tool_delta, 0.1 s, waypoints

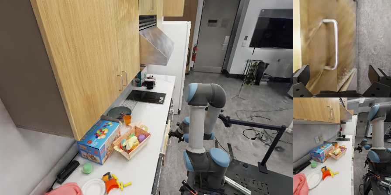R 253 1019 1007, -28 93 23, 92 33 -23, 85. Camera 1168, 0 49 87, 100 0 0

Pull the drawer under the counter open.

R489466502507501501500
